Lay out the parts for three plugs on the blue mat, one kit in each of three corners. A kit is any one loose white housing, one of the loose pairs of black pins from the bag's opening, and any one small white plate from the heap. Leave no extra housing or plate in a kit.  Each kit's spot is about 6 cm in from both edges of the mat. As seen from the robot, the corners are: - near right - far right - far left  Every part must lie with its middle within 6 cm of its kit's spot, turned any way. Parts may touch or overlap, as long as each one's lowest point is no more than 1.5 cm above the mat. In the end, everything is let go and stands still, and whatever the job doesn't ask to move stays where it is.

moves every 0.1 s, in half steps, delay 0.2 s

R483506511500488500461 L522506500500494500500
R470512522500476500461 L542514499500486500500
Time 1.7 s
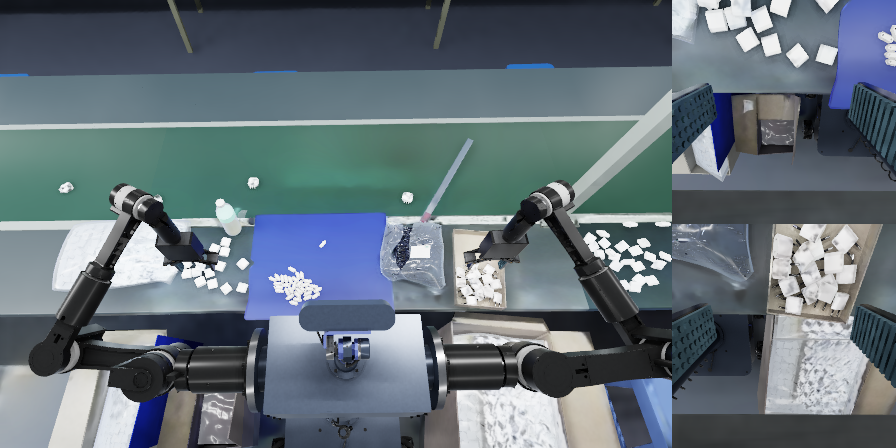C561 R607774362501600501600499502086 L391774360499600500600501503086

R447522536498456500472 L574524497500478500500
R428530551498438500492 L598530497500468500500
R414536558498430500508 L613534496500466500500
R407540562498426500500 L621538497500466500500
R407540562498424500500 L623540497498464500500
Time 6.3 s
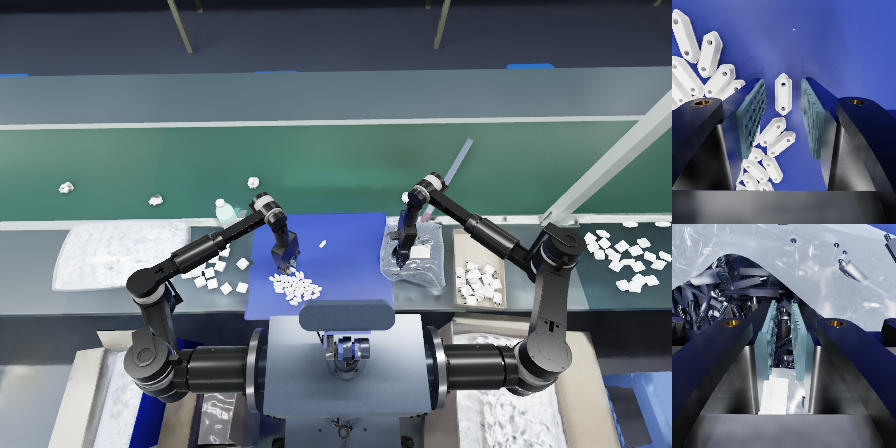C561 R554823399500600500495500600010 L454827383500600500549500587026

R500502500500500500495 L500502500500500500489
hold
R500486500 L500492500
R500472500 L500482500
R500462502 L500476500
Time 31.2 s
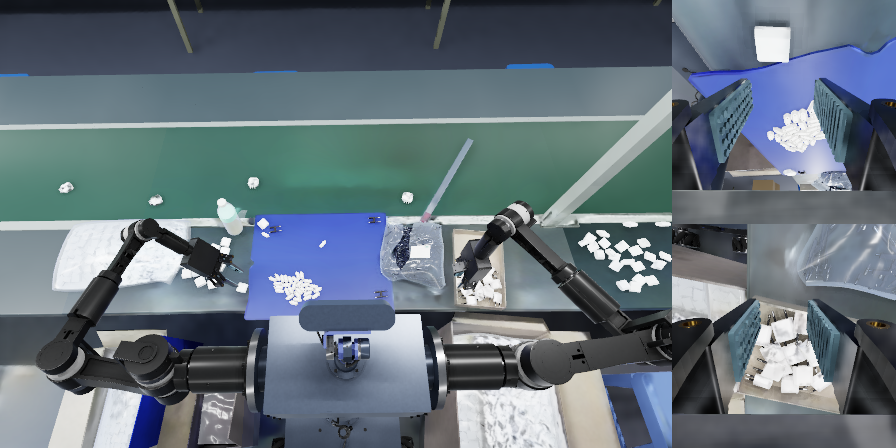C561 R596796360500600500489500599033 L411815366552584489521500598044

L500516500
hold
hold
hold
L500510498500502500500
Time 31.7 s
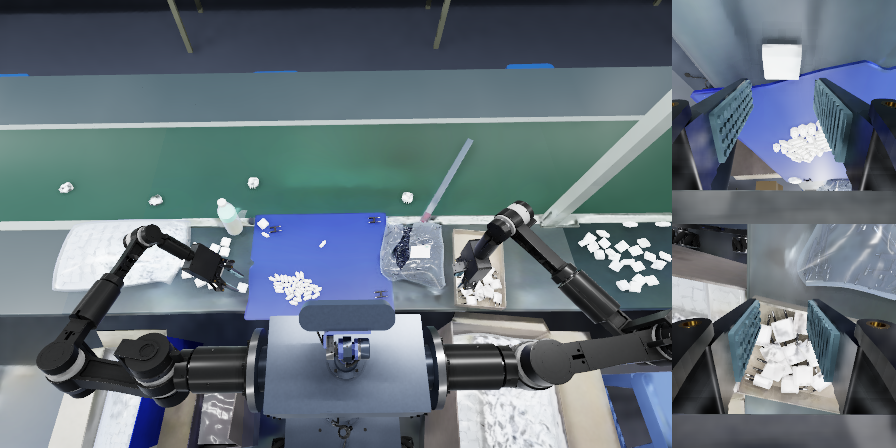C561 R596796360500600500489500599033 L410819365552585489521500598044

L500520498
L500526498500502500500
L500526498
L500522498
L500516498
L500512500
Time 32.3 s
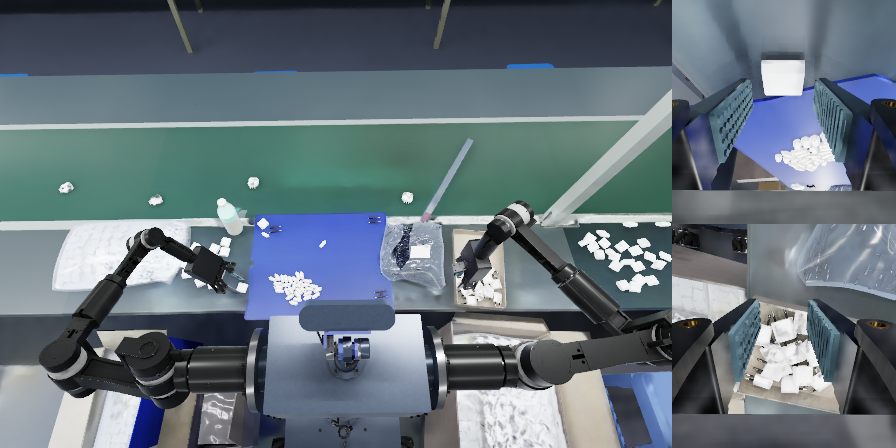C561 R596796360500600500489500599033 L410825365552585488522500597044

L500508500
L500504500500502500478
L500504500500502500478
L500502500500500500484
L500500500500500500493
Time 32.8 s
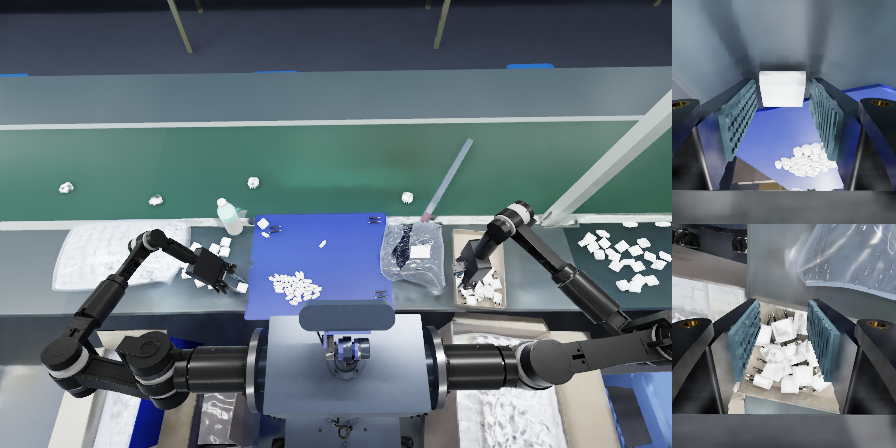C561 R596796360500600500489500599033 L410827365552585488523500597030

L500488500500500500493
L500474500500500500493
L500464500
L500458500
L498474502
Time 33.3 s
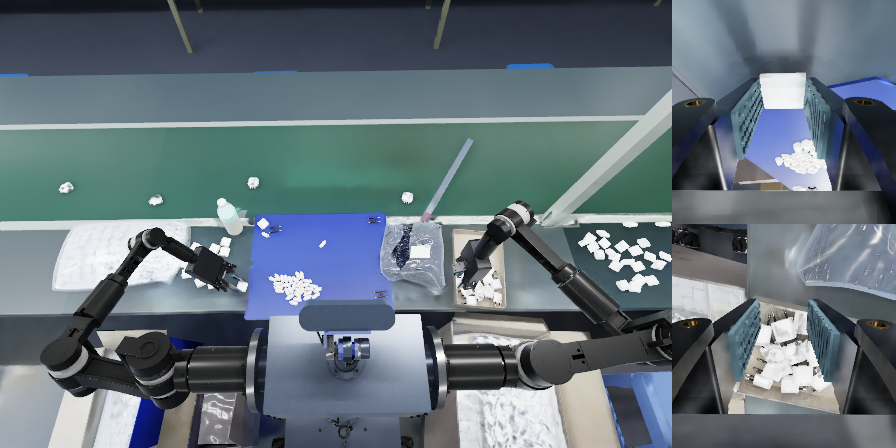C561 R596796360500600500489500599033 L410823365552585488523500597030

L498494502
hold
hold
L506478502500496502490
L512458505500492502490
L547454521500486504490
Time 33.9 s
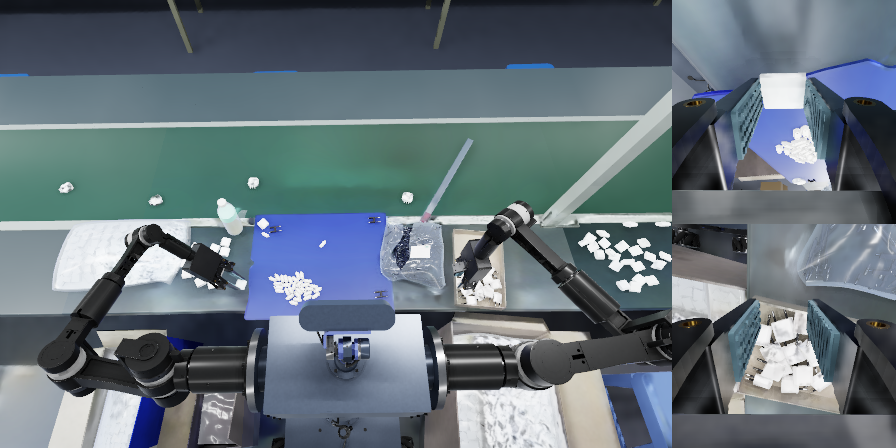C561 R596796360500600500489500599033 L411818365551585489522500598030

L580456538500480506490
L605472548502478504490
L619490553502476504490
L622496555502476504490
L622498555502476504490
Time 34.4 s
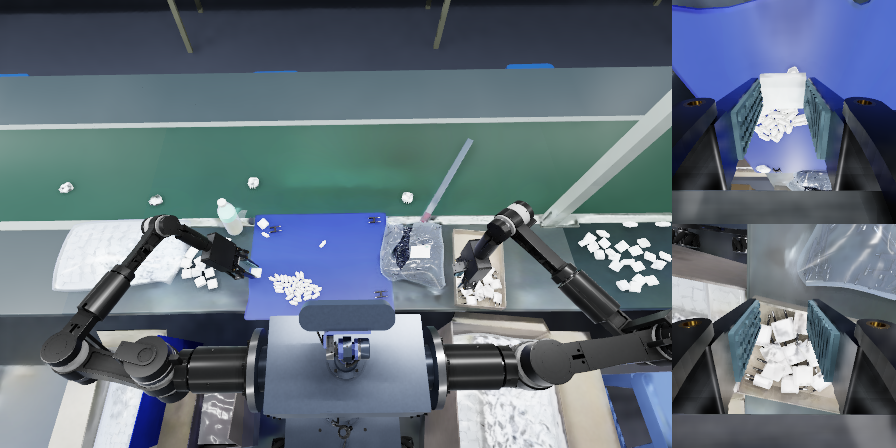C561 R596796360500600500489500599033 L431809375549587498500502600030

L623500553502476504490
L625500553502476502490
L625498553502476502490
L625498553502476502490
L627500553504476500490
